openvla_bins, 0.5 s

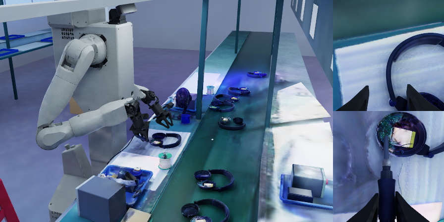R -116 151 1917, 29 83 48, 93 -13 -34, 21. L 18 84 2088, 60 79 -8, -49 29 -82, 46. Camera 868, 0 -94 -34

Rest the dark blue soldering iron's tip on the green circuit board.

125 108 115 138 141 125 0 128 128 128 128 128 128 131
